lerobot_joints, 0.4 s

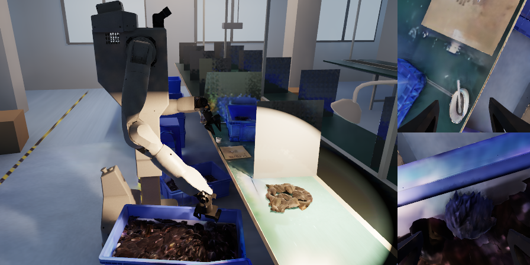R joints 10 -41 20 60 11 2 43, 313 -463 -230, 15 33 -93, 88 -47 -2, 89. L joints -9 10 -24 -113 -59 44 61, 446 19 85, 43 -30 -85, -86 -43 -28, 51. Torso joints -205. Base. Camera 82 -1785 751, 13 93 -34, 99 -13 0
{"right_j1.pos": 10.4, "right_j2.pos": -41.1, "right_j3.pos": 19.8, "right_j4.pos": 59.7, "right_j5.pos": 11.2, "right_j6.pos": 2.2, "right_j7.pos": 42.5, "right_grip.pos": 99, "left_j1.pos": -8.8, "left_j2.pos": 9.6, "left_j3.pos": -23.9, "left_j4.pos": -112.9, "left_j5.pos": -59.2, "left_j6.pos": 44.4, "left_j7.pos": 60.9, "left_grip.pos": 57, "t1.pos": -205.0, "forward.pos": 0.0, "left.pos": 0.0, "turn_left.pos": 0.0}

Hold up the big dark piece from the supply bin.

{"right_j1.pos": 10.2, "right_j2.pos": -41.0, "right_j3.pos": 19.8, "right_j4.pos": 59.5, "right_j5.pos": 11.2, "right_j6.pos": 2.3, "right_j7.pos": 42.5, "right_grip.pos": 99, "left_j1.pos": -9.8, "left_j2.pos": 7.9, "left_j3.pos": -22.0, "left_j4.pos": -112.9, "left_j5.pos": -61.8, "left_j6.pos": 42.8, "left_j7.pos": 61.8, "left_grip.pos": 57, "t1.pos": -205.0, "forward.pos": -0.1, "left.pos": 0.0, "turn_left.pos": 0.0}
